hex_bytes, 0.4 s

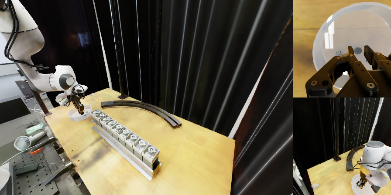R -508 475 648, 0 100 -1, -78 1 63, 28. Camera 501, -1 48 87, 100 2 0

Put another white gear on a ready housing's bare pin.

8017FE8097FE807800B0F
